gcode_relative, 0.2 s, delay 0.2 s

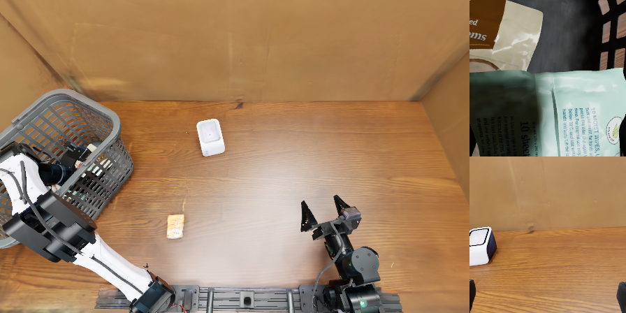R 240 -201 188, 97 23 -4, 22 -96 -17, 101. L 348 526 112, 30 -28 -91, -40 -90 14, 96. Camera 31 38 858, 47 1 -88, 0 -100 -1

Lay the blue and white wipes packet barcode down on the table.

T1 G91 G1 X0.0 Y0.0 Z-0.3
T2 G91 G1 X0.2 Y0.2 Z0.7 A0.1 B0.0 C0.1 S97.5
